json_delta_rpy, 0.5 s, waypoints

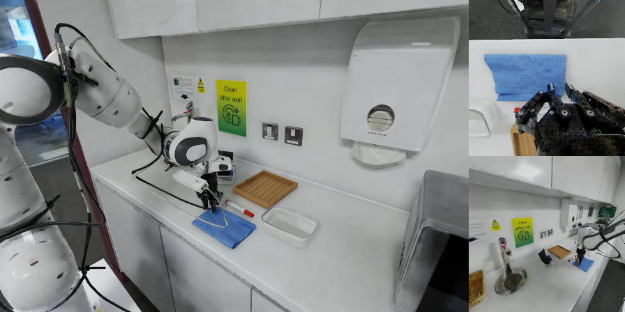R 476 23 36, -1 0 -100, -6 100 0, 34. Camera 28 -549 569, 66 64 -41, 69 -72 -2

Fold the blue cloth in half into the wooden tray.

{"arm": {"position": {"x": -5.9, "y": 5.9, "z": -11.0}, "rotation": {"roll": -0.1, "pitch": -0.2, "yaw": -0.3}}}
